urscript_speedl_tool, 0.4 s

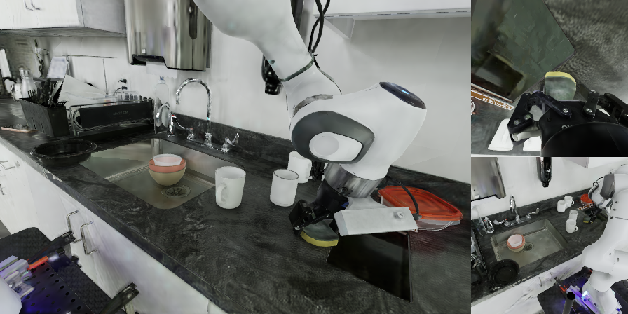R 208 340 439, -8 95 31, -98 -2 -21, 85. Camera 493, 3 36 93, 100 -8 0

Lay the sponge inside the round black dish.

speedl(in_tool([-0.001, 0.000, 0.000, 0.00, 0.00, 0.00]), a=5)
rq_move(160)
